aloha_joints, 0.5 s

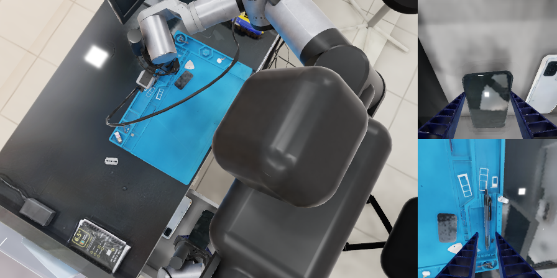R joints -69 -46 69 -77 -67 70 -130, 461 -197 59, 13 3 -99, 99 0 13, 29. L joints 2 62 -59 -107 32 38 -52, 73 248 -113, 0 -17 -99, 100 -1 0, 73. Camera 117 88 1089, 9 -15 -99, -87 -50 0
[0.038, 1.081, -1.036, -1.876, 0.551, 0.658, -0.915, 0.70, -1.199, -0.800, 1.211, -1.347, -1.176, 1.220, -2.270, 0.28]

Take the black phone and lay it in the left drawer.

[0.046, 1.030, -1.021, -1.801, 0.574, 0.637, -0.856, 0.31, -1.203, -0.783, 1.226, -1.315, -1.144, 1.212, -2.268, 0.27]
